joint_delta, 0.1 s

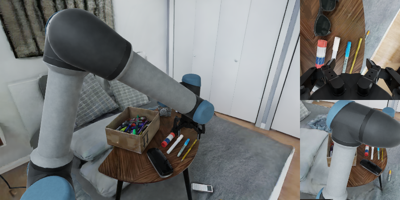R joints -203 -67 106 -129 -90 -39, 574 -103 63, 0 0 -100, 26 -96 0, 82. Camera -48 -365 599, 71 55 -45, 59 -81 -6

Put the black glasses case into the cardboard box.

R492434595470500343501
